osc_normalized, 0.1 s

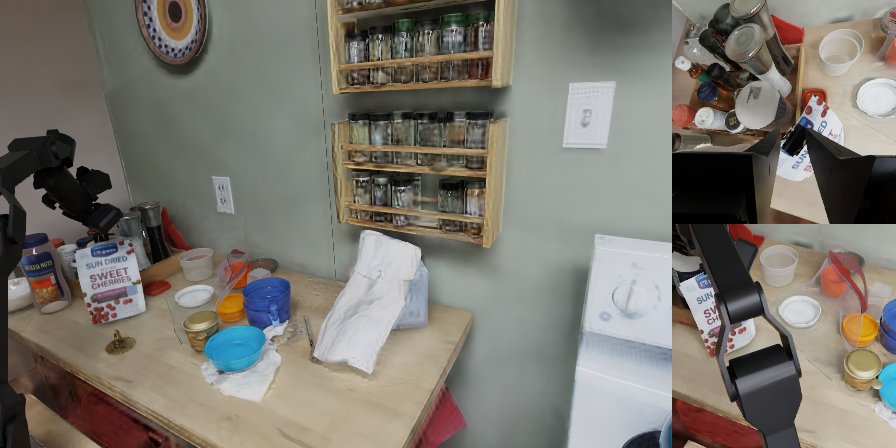R 392 379 220, 49 31 -81, 13 -95 -29, 21. Camera -78 -603 517, 78 52 -34, 53 -84 -7

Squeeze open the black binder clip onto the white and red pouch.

[0.005, 0.008, -0.007, 0.000, 0.000, 0.000, 0.63]
